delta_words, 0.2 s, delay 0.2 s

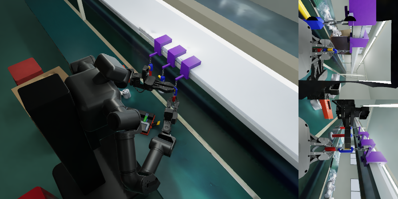R 150 1075 931, 20 0 98, 98 1 -20, 18. L 139 994 944, 94 0 -33, -33 0 -94, 14. Camera 1292, 0 76 65, 100 1 0

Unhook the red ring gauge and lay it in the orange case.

R left 6 away 9 tipaway 0 close 18 L up 1 tipaway 0 close 5
